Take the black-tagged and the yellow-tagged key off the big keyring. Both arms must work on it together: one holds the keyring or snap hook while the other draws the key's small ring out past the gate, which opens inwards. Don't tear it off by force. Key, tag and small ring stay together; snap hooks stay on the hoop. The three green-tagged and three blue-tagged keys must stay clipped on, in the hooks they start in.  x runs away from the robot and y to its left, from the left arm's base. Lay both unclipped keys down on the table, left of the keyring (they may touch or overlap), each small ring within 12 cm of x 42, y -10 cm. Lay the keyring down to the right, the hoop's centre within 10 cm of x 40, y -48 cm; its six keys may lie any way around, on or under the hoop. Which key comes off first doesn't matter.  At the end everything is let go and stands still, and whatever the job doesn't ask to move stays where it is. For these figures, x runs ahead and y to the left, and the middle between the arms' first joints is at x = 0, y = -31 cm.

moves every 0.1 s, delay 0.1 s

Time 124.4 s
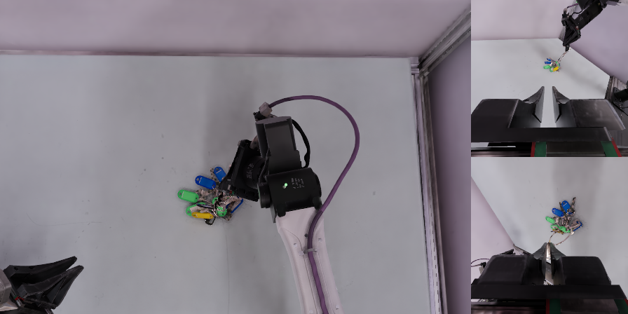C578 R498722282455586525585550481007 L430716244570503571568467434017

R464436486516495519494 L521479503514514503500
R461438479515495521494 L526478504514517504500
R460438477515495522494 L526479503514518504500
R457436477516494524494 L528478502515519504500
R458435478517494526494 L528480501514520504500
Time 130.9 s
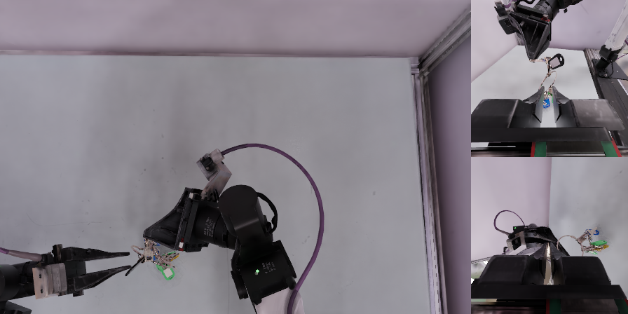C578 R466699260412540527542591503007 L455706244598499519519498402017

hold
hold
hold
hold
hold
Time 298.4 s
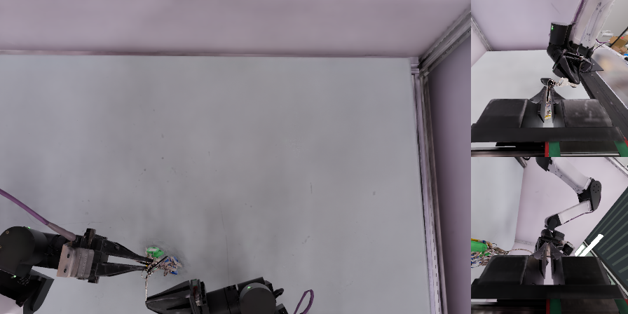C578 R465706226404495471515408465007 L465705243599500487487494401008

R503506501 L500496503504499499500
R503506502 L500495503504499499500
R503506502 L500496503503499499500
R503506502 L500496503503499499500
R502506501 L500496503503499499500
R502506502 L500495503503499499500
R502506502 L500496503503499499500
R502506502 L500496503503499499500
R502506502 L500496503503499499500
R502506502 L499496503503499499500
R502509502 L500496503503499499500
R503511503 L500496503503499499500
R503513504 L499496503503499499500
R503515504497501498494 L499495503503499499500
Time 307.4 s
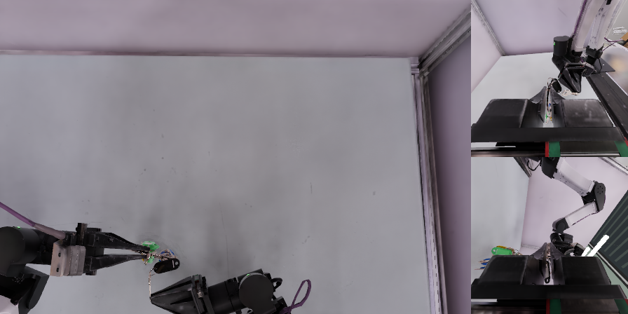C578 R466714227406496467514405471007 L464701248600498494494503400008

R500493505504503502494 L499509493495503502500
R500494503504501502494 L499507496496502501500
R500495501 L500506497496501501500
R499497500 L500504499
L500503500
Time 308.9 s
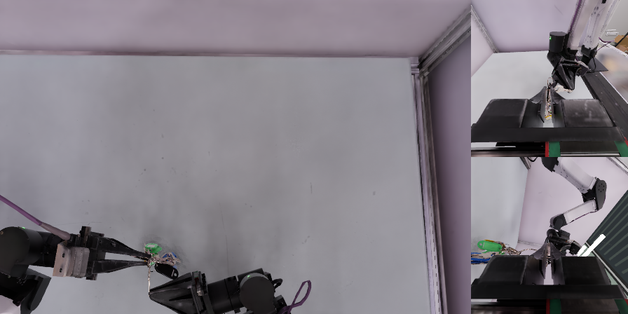C578 R466712229405496470515407466007 L464704245600499490490497401008

hold
hold
hold
hold
hold
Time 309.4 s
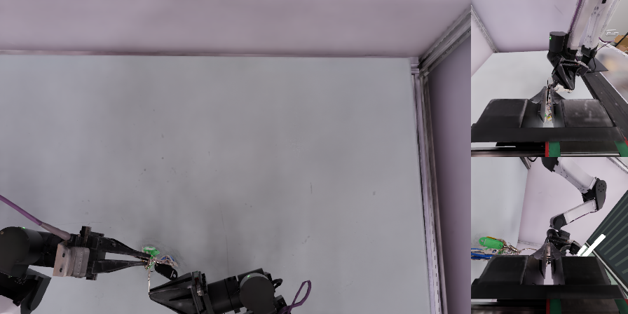C578 R466712229405496470515407467007 L464704245600499490490497401008

hold
hold
hold
hold
hold
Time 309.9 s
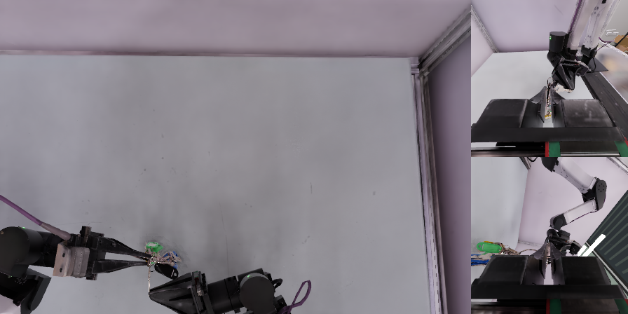C578 R466712229405496470515407467007 L464704245600499490490497401008

hold
hold
hold
hold
hold
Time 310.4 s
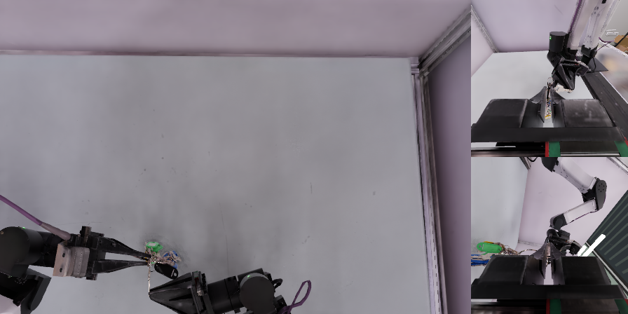C578 R466712229405496470515407467007 L464704245600499490490497401008

hold
hold
hold
hold
hold
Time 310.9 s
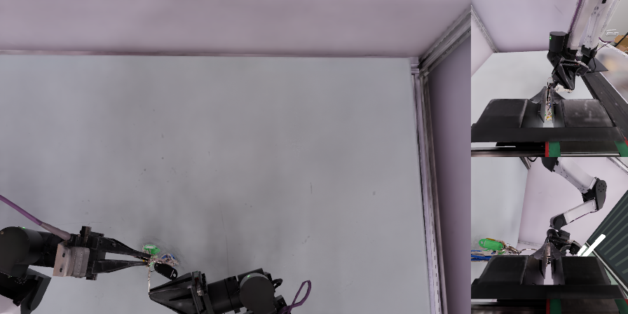C578 R466712229405496470515407467007 L464704245600499490490497401008

hold
hold
hold
hold
hold
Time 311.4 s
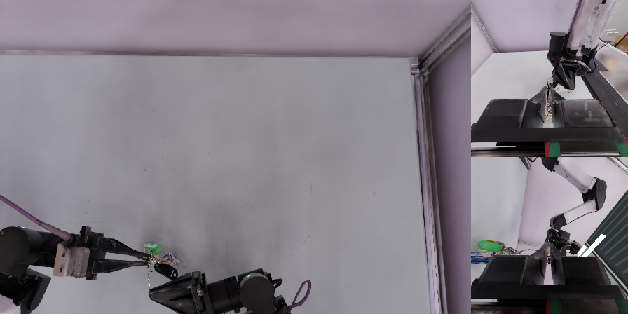C578 R466712229405496470515407467007 L464704245600499490490497401008

hold
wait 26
R501495496492501498494
R501490492483503497494
R501484488476504496494
R502479486473504496494
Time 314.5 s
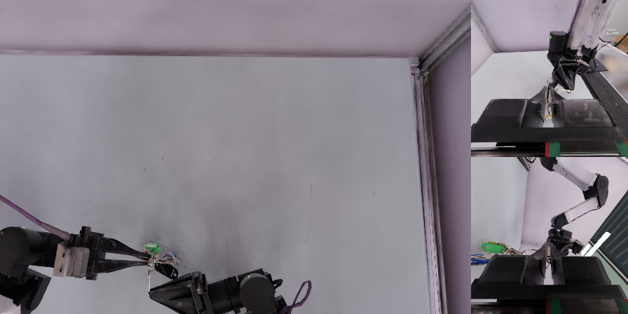C578 R466712229404495471513404474007 L464704245600499490490497401008

R501477486472505496494
R501478490470506496494
R501480492468506495494
R501483495466506495494
R501485499464507494494
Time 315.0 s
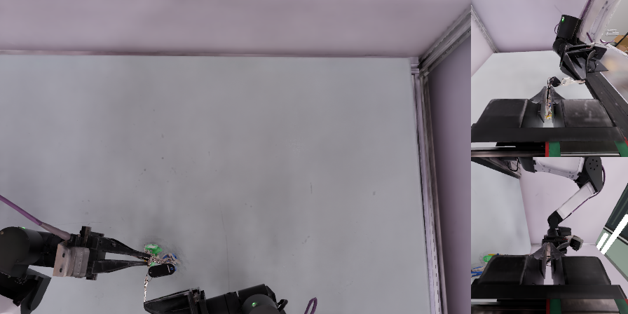C578 R465701226403491476509400502007 L464704245600499490490497401008

R501486502464507494494
R500486505464507493494
R499484509465507494494
R498482513466506494494
R498481515466506495494
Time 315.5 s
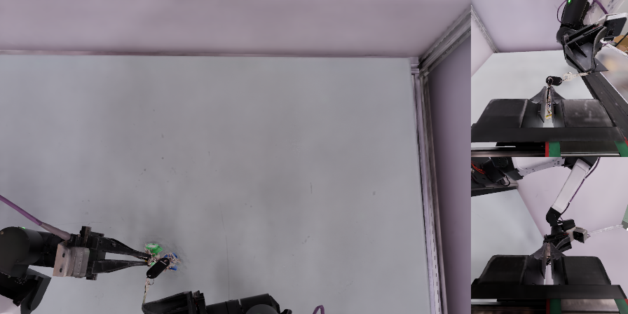C578 R465694227402490484504407537007 L464704245600499490490497401008

R499483516466506495494
R500483517467507495494
R501484518467507495494
R501484520468507495494
R503485522468507495494
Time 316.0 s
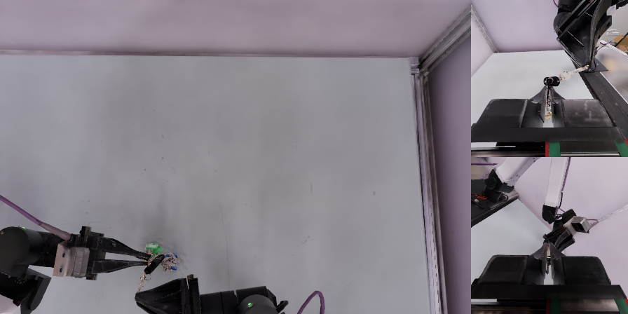C578 R463689232401492491500427568007 L464704245600499490490497401008

R503486523469507495494
R503489522470507496494
R502492520474506496494
R502494518478506497494
R502496514485505498494
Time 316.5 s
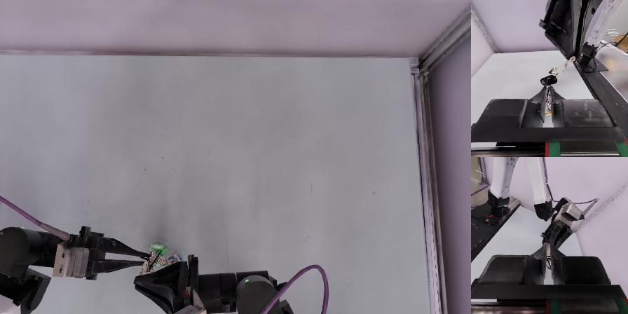C578 R464685238400496498500452588007 L464704245600499490490498401008

R502497512487505499494
R502497512489504499494
R502495514488505499494
R503495516488505498494
R503495515489505498494
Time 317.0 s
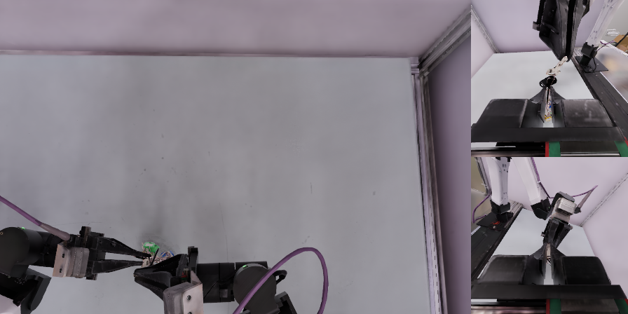C578 R463685242400499501501470595007 L464704245600499490490498401008

R503496511492504499494
R503496508496504500494
R502496506498503500494
R502496506500503500494
R502496506500503501494
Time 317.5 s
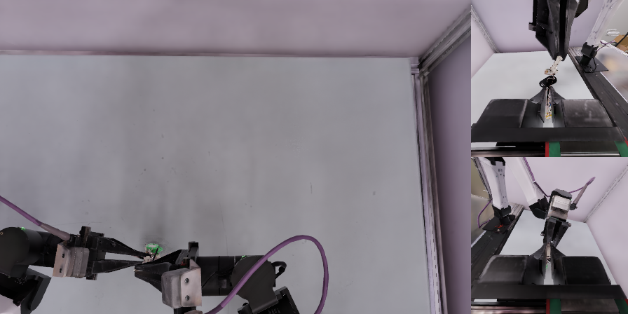C578 R464685244400501502502478598007 L464704245600499490490498400008

R502496506501503501494
R502496506501503501494
R502496505502502501494
R501496503
R500496501
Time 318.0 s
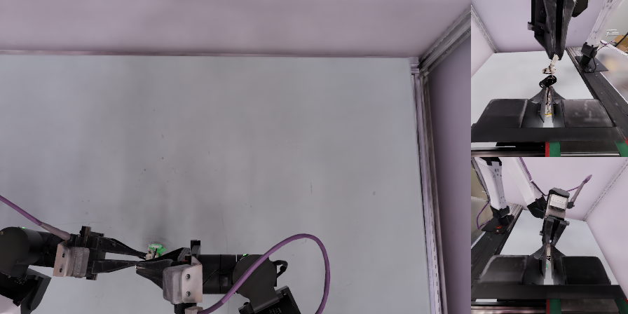C578 R464685245400501505505480598007 L464704245600499490490497401008

R500496500
R499497500
R499497500
R500497500
R500498500
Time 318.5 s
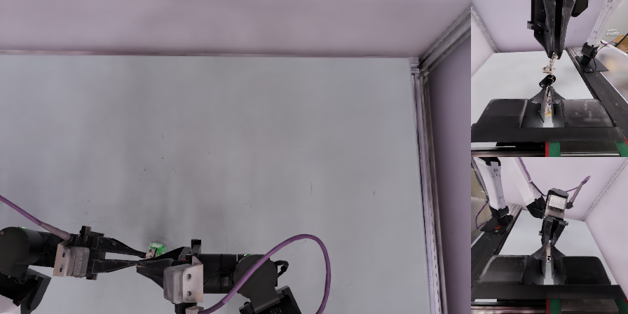C578 R464684246400500505505479598007 L464704245600499491491497400008

R500498500
hold
hold
hold
hold
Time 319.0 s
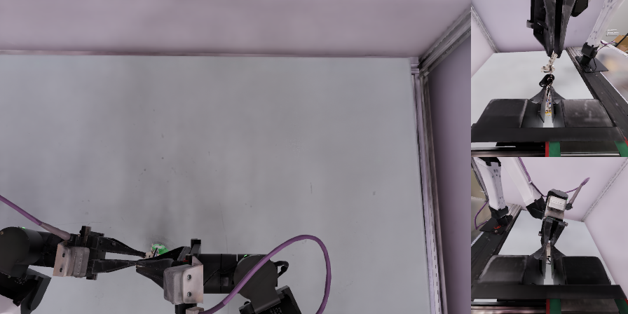C578 R464684246400500505505478597007 L464704245600499491491497400008

hold
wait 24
R500499500 L496501501
R500498499 L491502501
R500498499 L486505501
R500498500 L482509500
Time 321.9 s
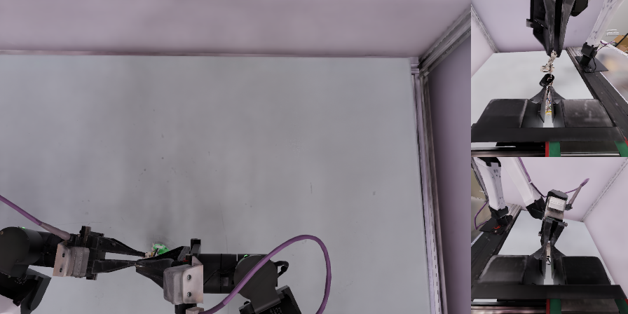C578 R464684246400500505505478597007 L464704245600499490490497401008

R500497500 L485507501501500500531
R500497500 L490504500502501500531
R500497500 L496502499502501500523
L497501499
L497501500
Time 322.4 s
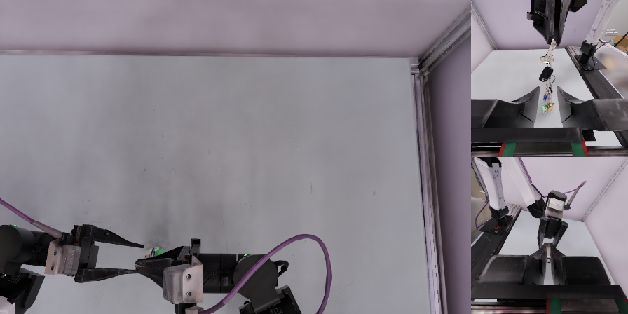C578 R464683246400500505505478598007 L460706245600499490490496401038

L497501500
L498501500
L500486499507499499500
L502474498511498499500
L503467497513498498500
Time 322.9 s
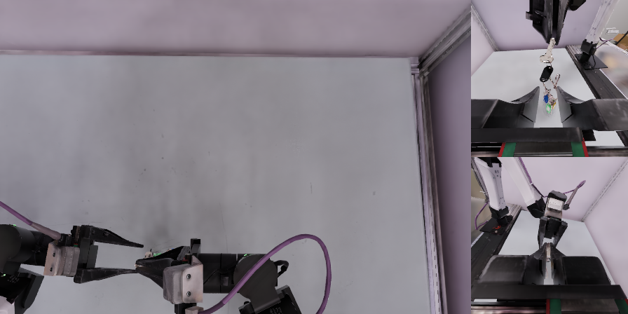C578 R464683246400500505505478598007 L460706245599500490490499401038

L506462498517498498500
L508464500518498498500
L510469503516498498500
L510473504513498498500
L511476504510498498500
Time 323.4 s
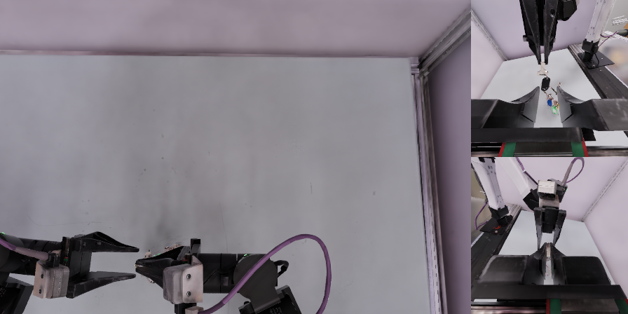C578 R464683246400500505505478598007 L460698243599499490490513401038

L511478504507498499500
L512477503506498499500
L511478503505498499500
L511479503505498498500
L512481503504498498500
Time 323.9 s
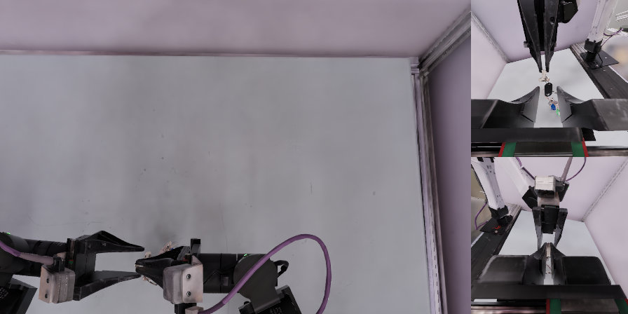C578 R464683246400500505505478598007 L463696243600500491491518402038

L513482503504498498500
L511482503504499498500
L509482504504498498500
L506483505504498498500
L506484505504498498500
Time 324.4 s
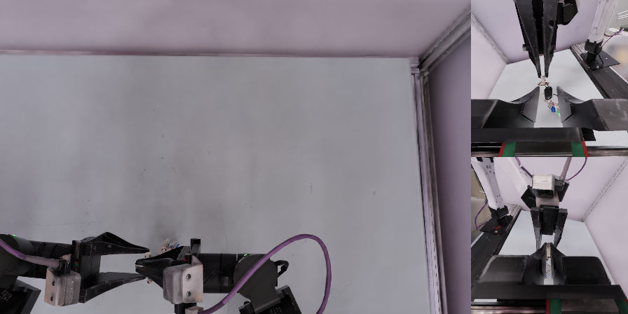C578 R464683246400500505505478598007 L465695243600500491491519402038

L506484504504499498500
L505484504504499498500
L505486503503499498500
L503490502
L501495500
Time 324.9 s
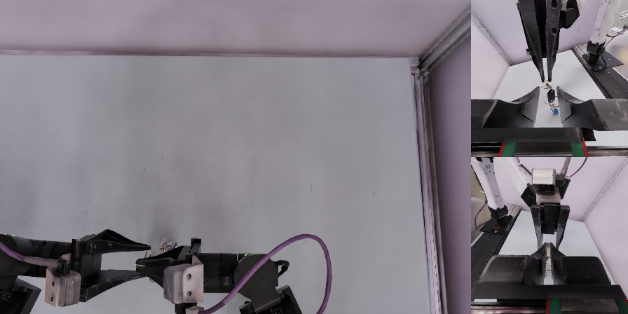C578 R464683246400500506505478597007 L466692244600499491492521403038

L500496500
L499497500
L499497500
L499498500
hold
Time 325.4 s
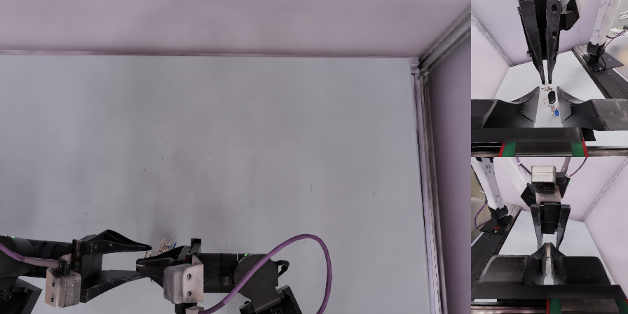C578 R464683246400500506505478597007 L466692244600499491492521403038

hold
hold
hold
hold
hold
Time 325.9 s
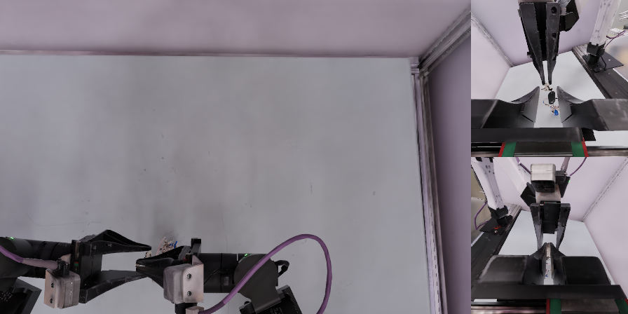C578 R464683246400500506505478597007 L466691244600499491492522403038

hold
hold
hold
hold
hold
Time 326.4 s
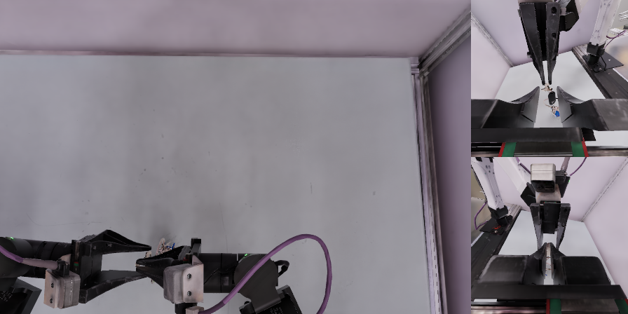C578 R464683246400500506505478597007 L466691244600499491492522403038

hold
hold
hold
hold
hold
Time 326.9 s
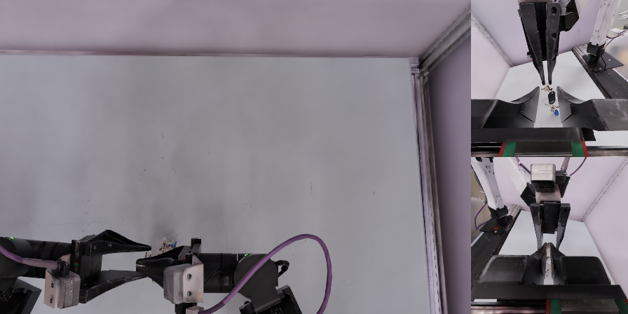C578 R464683246400500506505478597007 L466691244600499491492522403038

hold
hold
hold
hold
hold
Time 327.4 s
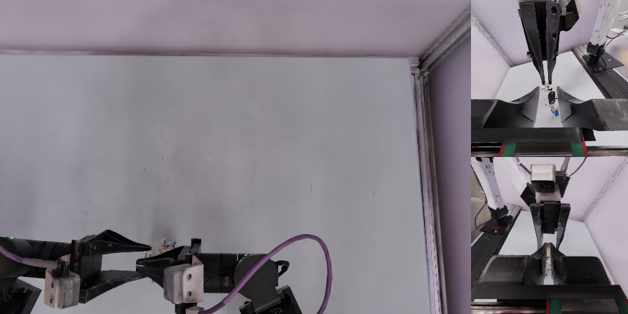C578 R464683246400500506505478597007 L466691244600499491492522403038

hold
hold
hold
hold
hold
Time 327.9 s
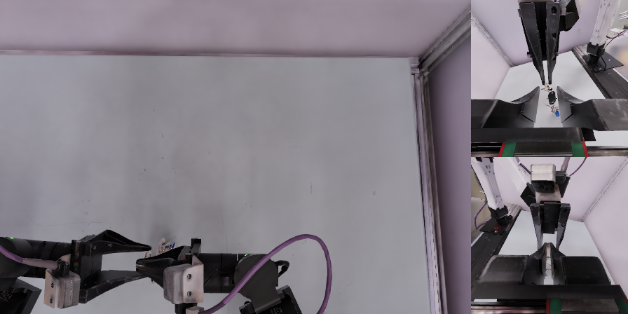C578 R464683246400500506505478597007 L466691244600499491492522403038

hold
hold
hold
hold
hold
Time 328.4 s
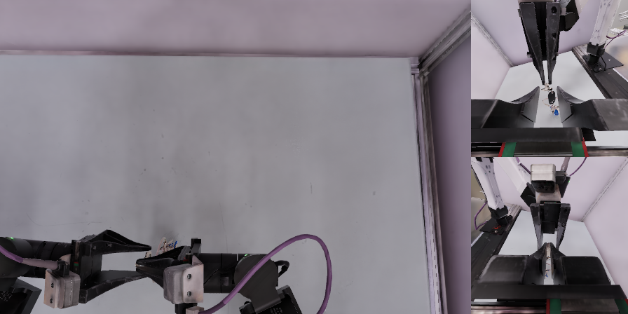C578 R464683246400500506505478597007 L466691244600499491492522403038

hold
hold
hold
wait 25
L501500502500495501500
L501499504500490501500
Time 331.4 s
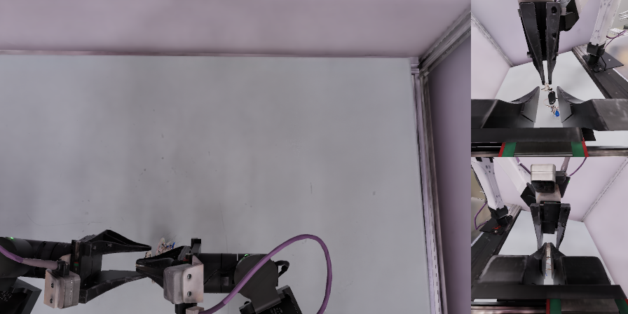C578 R464683246400500506505478597007 L466691244600499492492522403038

L500499503500491500462
L500501501500493500462
L499505500500496501476
L499505502500497501477
L499505502500497501477
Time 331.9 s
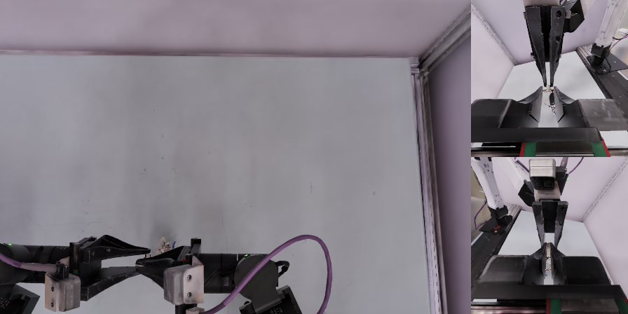C578 R464683246400500505505477597007 L467690244600499497498522403024

L499505502500497501490
L499505502499497500490
L499505502
L499505502
L500505502
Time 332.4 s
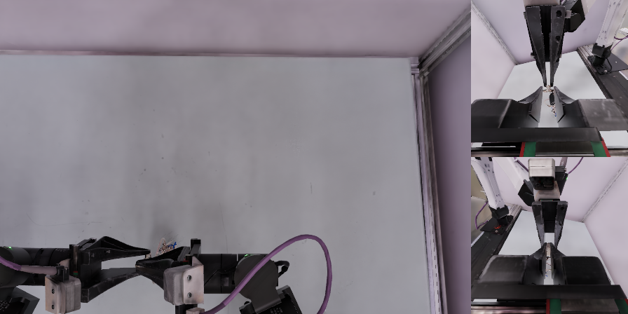C578 R464683245400500505504478597007 L467690244600499499499523403024

L500504502
L500504501
L500504501
L501504501
L501503501
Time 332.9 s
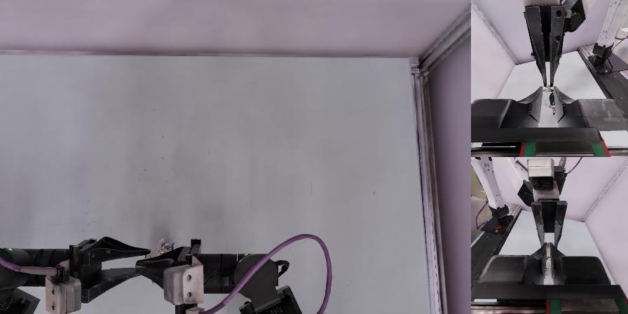C578 R464683245400500505504478597007 L467690244600498500500523403024

L501503501
L500503501
L500503501
L500503501
L501503500
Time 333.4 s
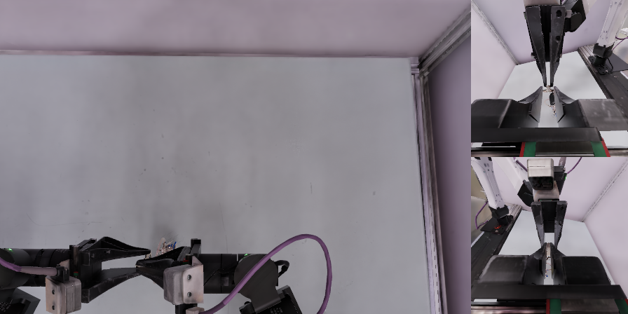C578 R464683246400500505505478597007 L467690244600498500500523403024

L501503500
L501503500
L500503500
L500502500
L500502500
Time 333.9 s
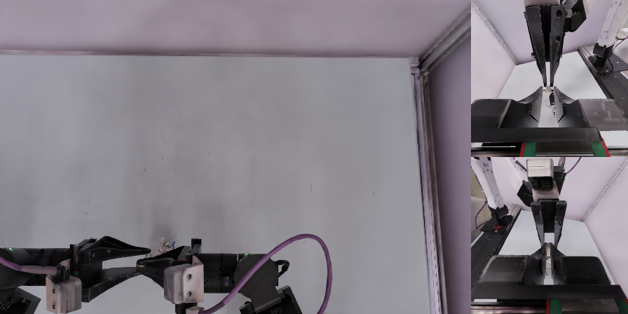C578 R464683246400500505505478598007 L467690244600498500500523403024

L500502500
L500502500
hold
hold
hold
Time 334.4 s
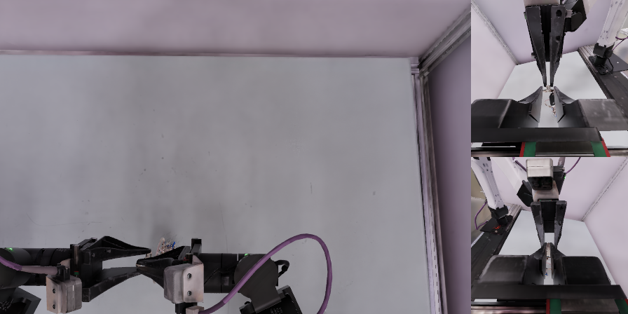C578 R464683246400500506505479598007 L467690244600498500500523403024

hold
hold
hold
hold
hold
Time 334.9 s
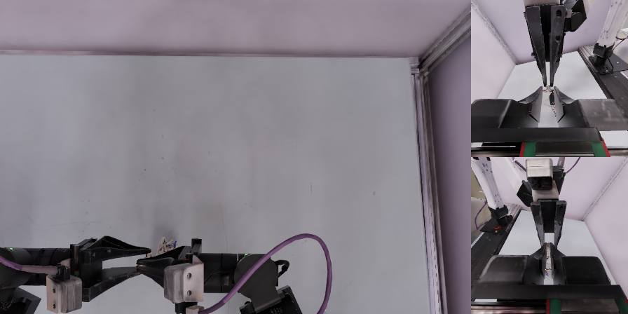C578 R464683246400500506506479598007 L467690244600498500500523403024

hold
hold
hold
hold
hold
